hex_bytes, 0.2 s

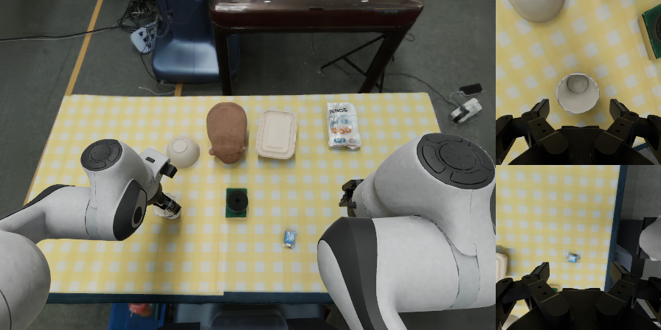R 204 569 101, 1 100 -2, 5 -2 -100, 85. L -255 743 198, 0 100 0, 89 0 -46, 85. Camera 864, -1 92 39, 100 1 0

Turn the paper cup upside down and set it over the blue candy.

8008008008008008000007FB8027F680280780E002
